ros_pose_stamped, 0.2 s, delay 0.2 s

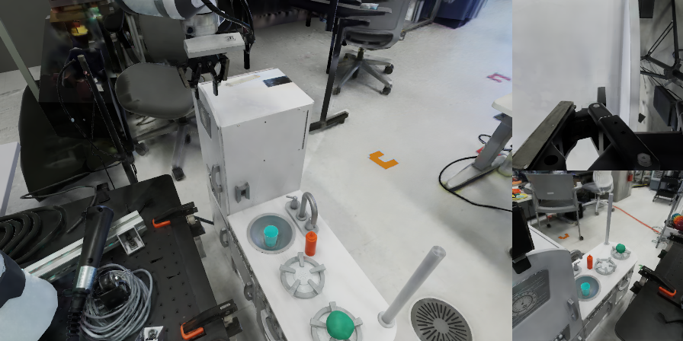R 475 407 431, -3 -1 -100, -100 -7 3, 50. Camera 320 -346 865, 27 67 -70, 93 -37 0
pose: {position: {x: 0.4748, y: 0.4069, z: 0.4314}, orientation: {x: 0.732, y: -0.682, z: -0.007, w: 0.012}}
gripper: {position: 0.0498}

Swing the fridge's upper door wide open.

pose: {position: {x: 0.4753, y: 0.4036, z: 0.4179}, orientation: {x: 0.722, y: -0.691, z: 0.011, w: 0.009}}
gripper: {position: 0.0506}
